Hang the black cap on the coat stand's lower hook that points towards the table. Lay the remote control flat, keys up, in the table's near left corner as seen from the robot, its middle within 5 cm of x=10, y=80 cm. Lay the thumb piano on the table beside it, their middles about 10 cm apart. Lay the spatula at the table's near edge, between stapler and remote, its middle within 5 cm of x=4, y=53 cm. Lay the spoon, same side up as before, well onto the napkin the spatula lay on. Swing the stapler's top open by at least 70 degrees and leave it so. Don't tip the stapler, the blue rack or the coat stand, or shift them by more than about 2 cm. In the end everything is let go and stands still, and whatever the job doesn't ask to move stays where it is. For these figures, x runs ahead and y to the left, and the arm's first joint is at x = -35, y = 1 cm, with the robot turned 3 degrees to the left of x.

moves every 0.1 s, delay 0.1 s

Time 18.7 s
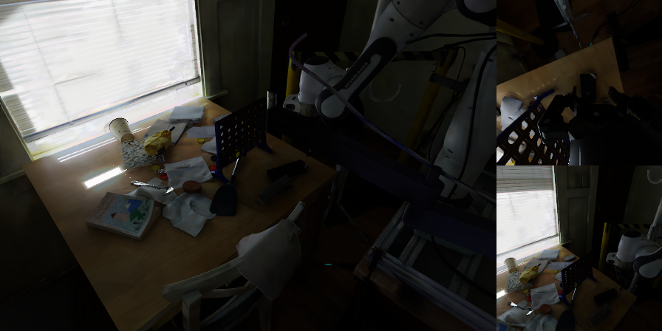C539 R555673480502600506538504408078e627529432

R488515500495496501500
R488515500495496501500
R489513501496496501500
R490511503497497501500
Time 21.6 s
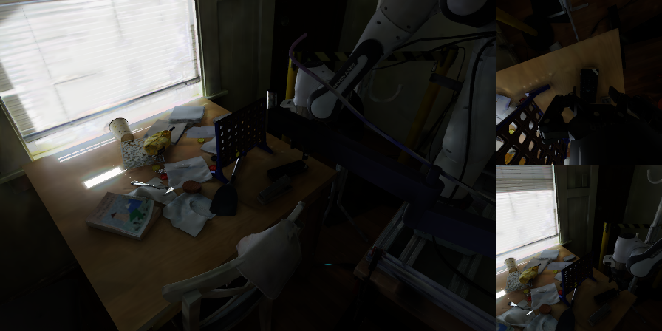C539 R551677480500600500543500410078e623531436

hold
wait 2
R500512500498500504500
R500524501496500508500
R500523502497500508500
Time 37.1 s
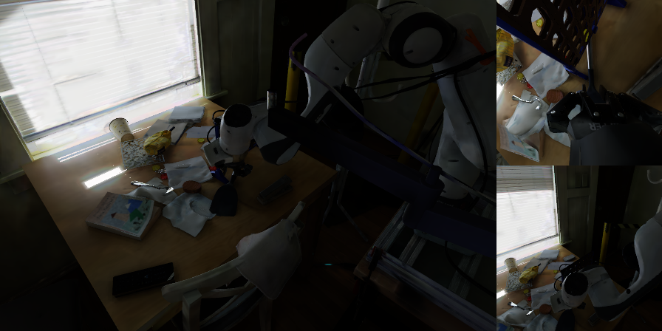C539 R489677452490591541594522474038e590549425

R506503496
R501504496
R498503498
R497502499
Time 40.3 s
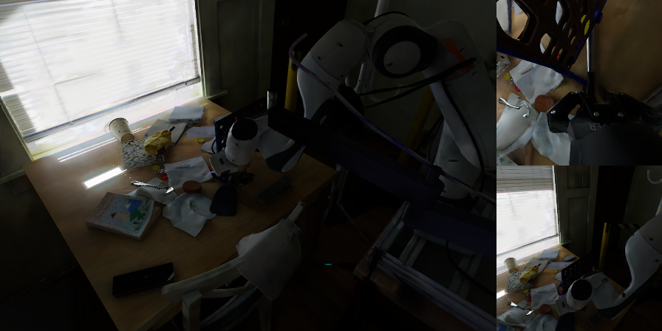C539 R488692457486591539594524478038e585557428

R495506504502501503500
R496504503501500503500
R495502502501500503500
R496501502501500503500
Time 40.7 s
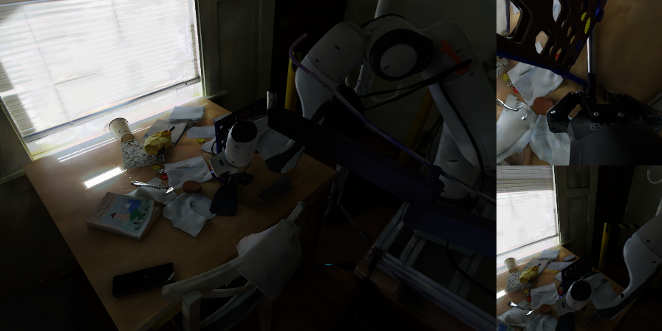C539 R488693457486591540594524478038e584558428

R497501502501500503463
R498501501501501503463
R499501501501501502467
R500501499501501501477
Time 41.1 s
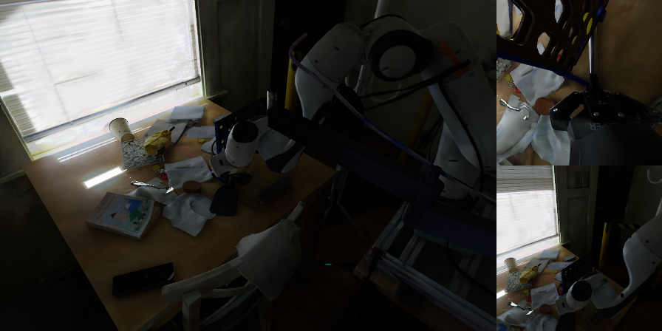C539 R487694458484590540594527478018e584558428

R501500499500500500482
R501500499500500500483
R501500500500500500483
hold
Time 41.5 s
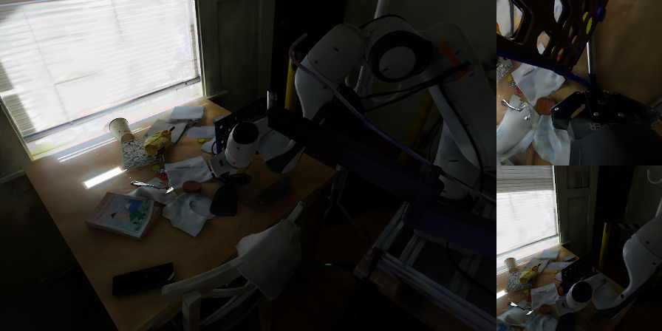C539 R487694458483590541593528478017e584558427

R503493494496501501490
R505485488492502502490
R511484475492505502490
R518483463494508501490
R520485464496507500490
R523486459497509499490
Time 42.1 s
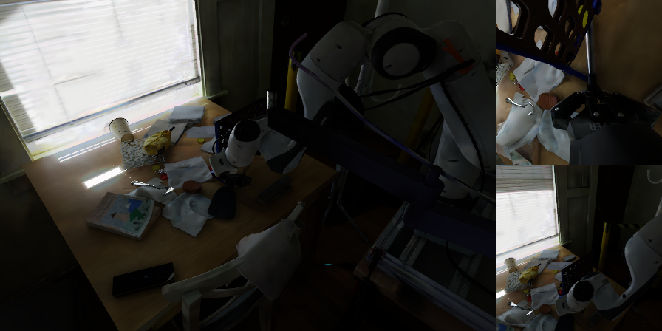C539 R487692451482591537591529472017e585556426

R526486458498510498490
R524486466499510498490
R523482464500512497490
R522478462501514497490
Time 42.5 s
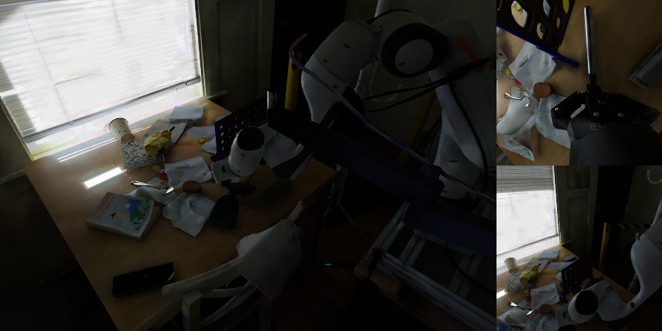C539 R491691440485592537589529465017e586553421

R519480471501512497490
R514473469503515496490
R511468468504519495490
R502457464504523495490
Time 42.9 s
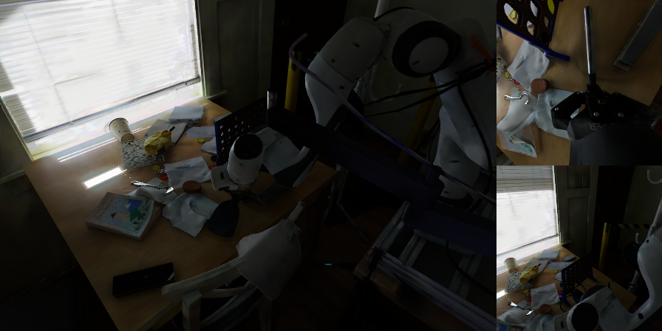C539 R494687431492591541584529453017e588551416

R491449459503525496490
R484453457501525497490
R480461459500525498490
R484476469499519498490
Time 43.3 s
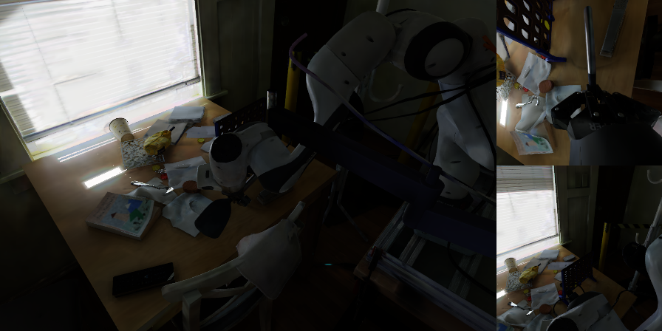C539 R490673419503589545571530436017e587552410

R484497471498518497490
R485513470498517496490
R487526469498514496490
R489533467498511496490
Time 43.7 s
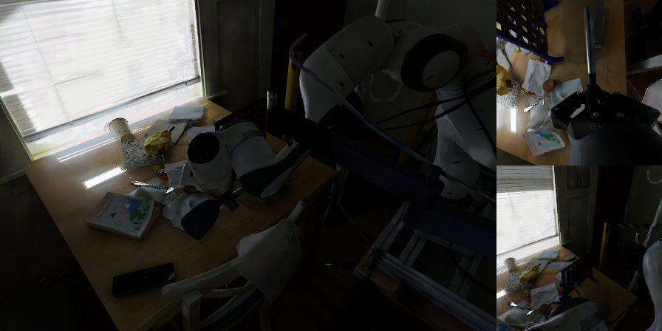C539 R485673412509589544560531426017e583558406

R493536469498507496490
R497534473498505496490
R499526478497504497490
R500520483497503497490
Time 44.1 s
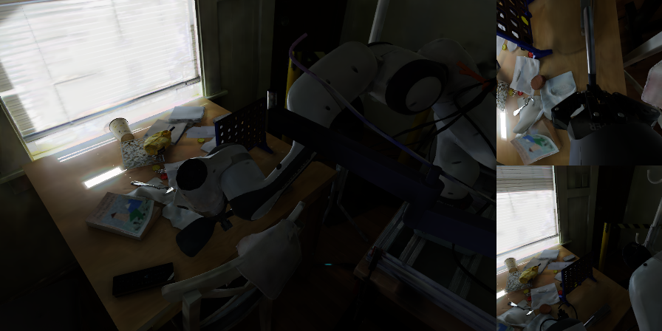C539 R483685404511589544557531424017e578567403

R501514485497502497490
R501511487497502497490
R501509487497502498490
R501507488497502498490
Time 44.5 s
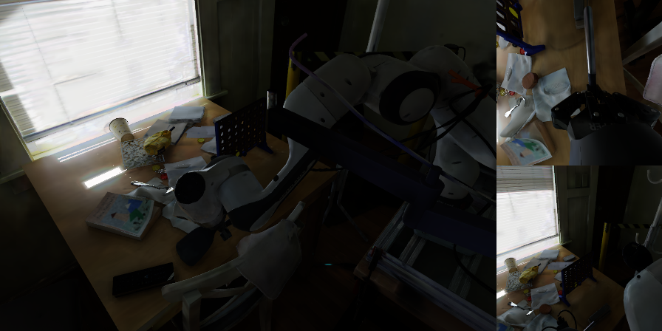C539 R483689402512589544556530423017e576571402

R501507490497502498490
R501507491497501498490
R501507492497501498490
R501507492497501498490
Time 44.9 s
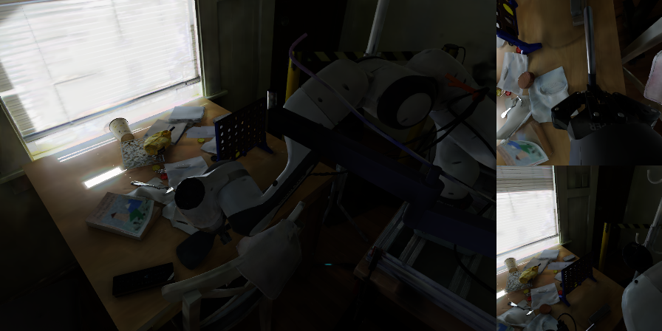C539 R483692401513589544556530423017e575573401

R501505493497501498490
R501503493497501498490
R501503493497501498490
R502503493497501498490
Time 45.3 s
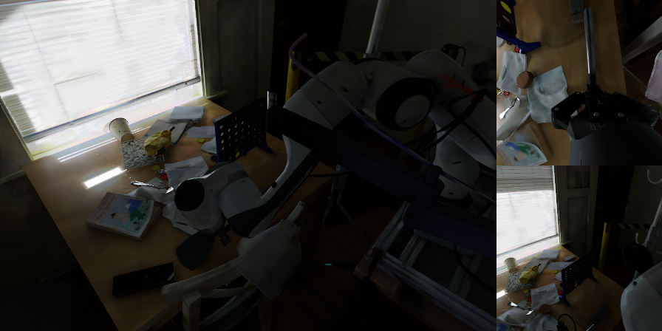C539 R483693401513589544556530423017e575574401

R502502493497501498490
R502502493497501498490
R502502494497501498490
R502501496498501498490
R502500499
R502499500
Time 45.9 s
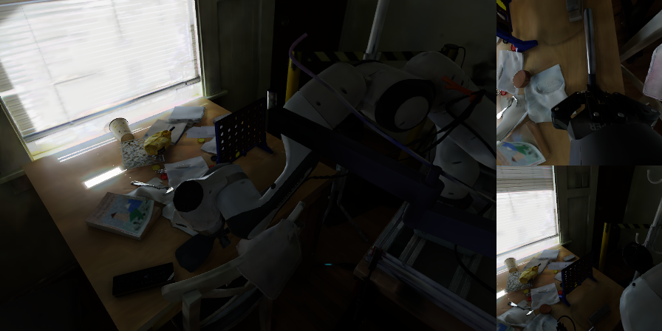C539 R483693400513590542555529422017e574574401

R502499500
R502499501
R501499501
hold
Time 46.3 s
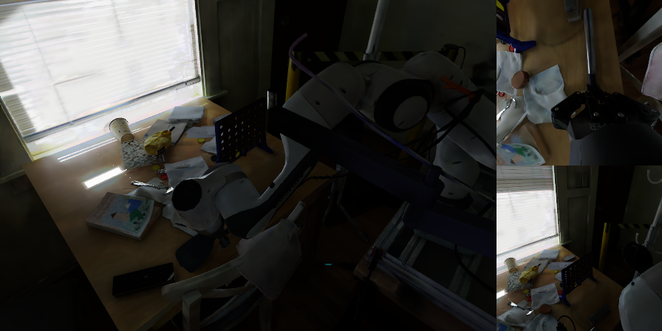C539 R483693399514590541555528421017e574575401

hold
hold
R501499501500499500522
R501499501500500500522
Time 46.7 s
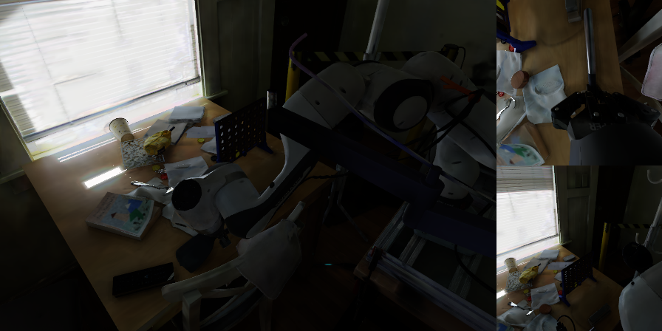C539 R483693400515590541556527421018e574575401

R501499501500500500521
R500499500500500500512
R497480492
R494461484
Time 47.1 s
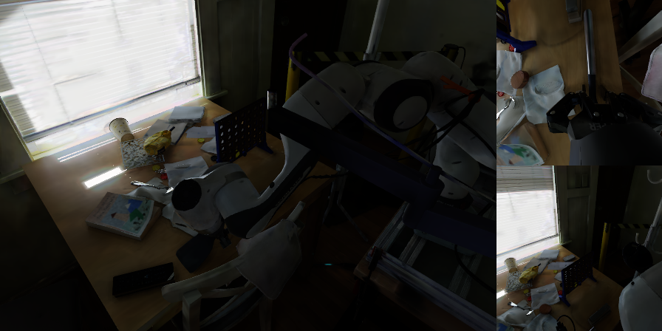C539 R483693400515590542556527422039e574574401

R495454490499505504509
R498452500498508507509
R505464520497513511520
R513476536496518514513
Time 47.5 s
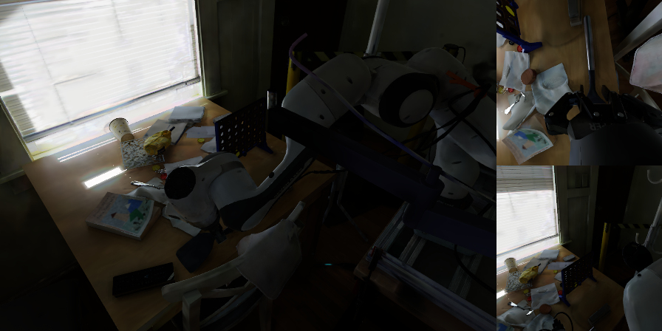C539 R480681397513591539551527419051e576569403

R514487545495521516524
R513492549495523518515
R508493546495523518517
R504493541494523519508
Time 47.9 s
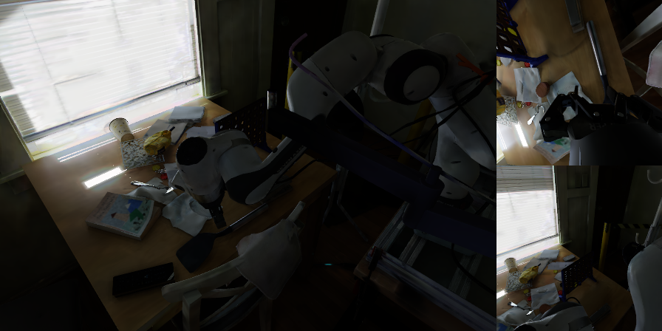C539 R480679411506594532530529409077e580561409

R499494536494523519500
R495494534494523518500
R490495533494523518500
R487495532494523518500
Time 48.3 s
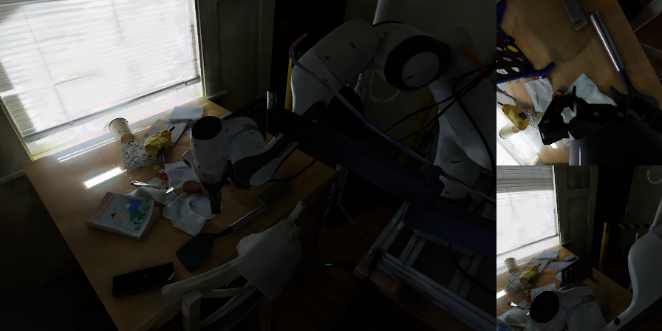C539 R476678423496596526506526404079e583557415

R484496532494523518500
R482497532494523518500
R480498532494523518500
R478499531494523519500
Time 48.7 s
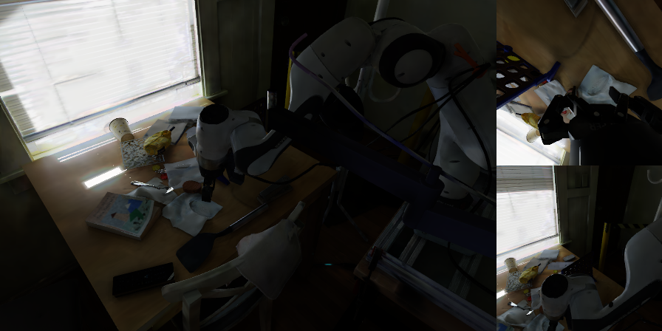C539 R470678433486596522482520404079e583557419

R484501521495517514500
R485503519496515513500
R485503516496515512500
R484502517496515512500
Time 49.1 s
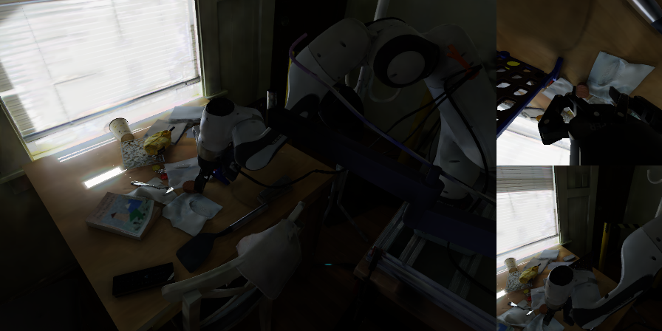C539 R465677441477595521465512407079e582558421

R487502512497511509500
R487502512497510508500
R487501510498509508500
R487501510498509508500
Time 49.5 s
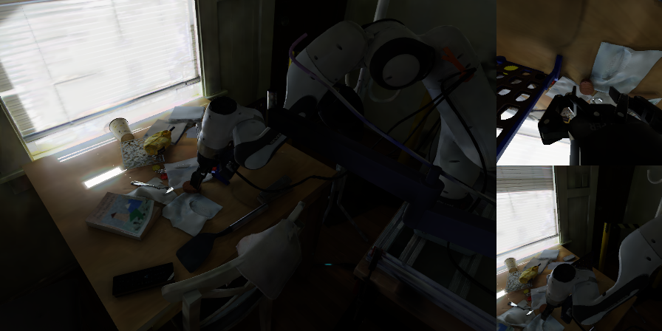C539 R463678444473594521456507410079e581560422

R487501510498508508500
R488501509498507507500
R488501509498507507500
R488501509498507507500
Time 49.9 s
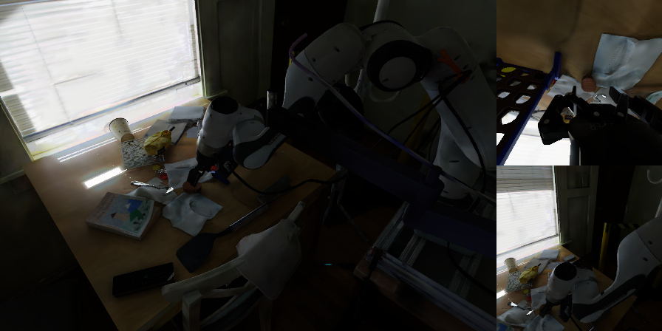C539 R461678447470593521451504413079e581561422

R489501508499506506500
R491501506499505505500
R493500503499504504500
R494500502499503504500
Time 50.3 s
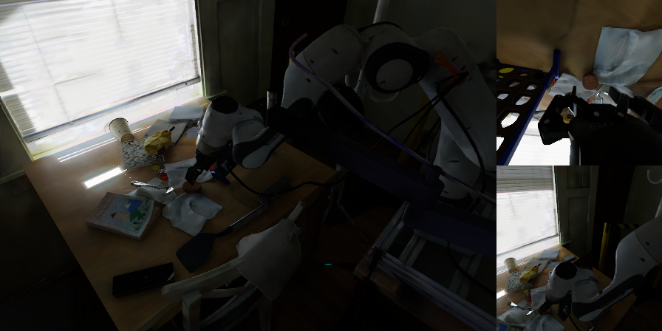C539 R459678448468592521448502414079e580562423

R495500501500503503500
R495500501500503503500
R496500501500502502500
R497500500
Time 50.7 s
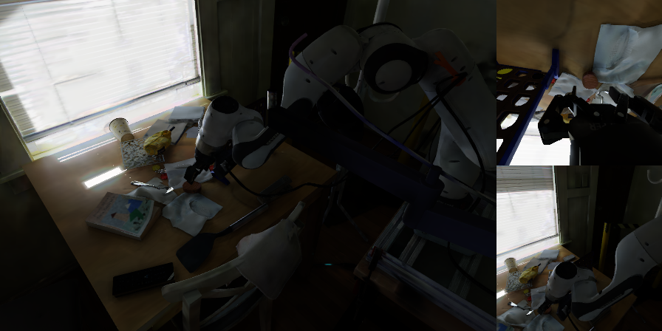C539 R458678449467592521446500416079e580562423

hold
hold
hold
hold
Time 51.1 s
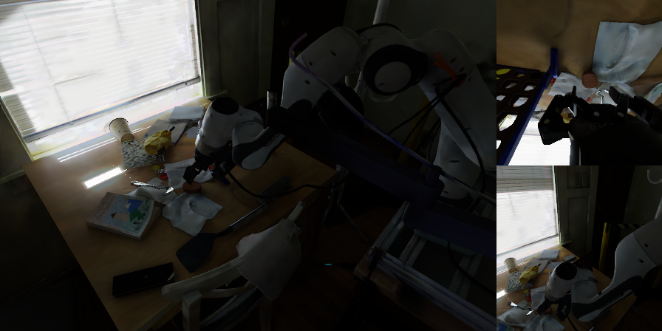C539 R458678449466592522446500416079e580563422

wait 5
R497511503
R493523505
R493522504
R490526505
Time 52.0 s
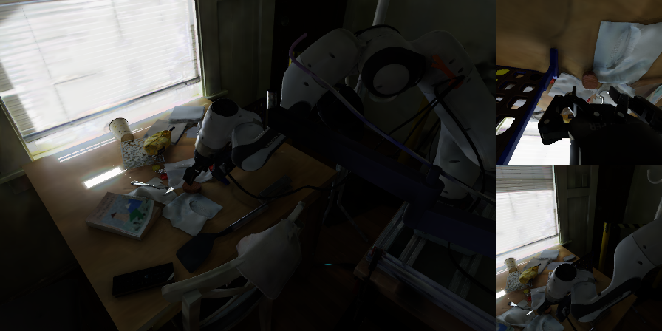C539 R457682449467592522446501416079e578565422

R489524505
R488521506
R488519506
R489516506
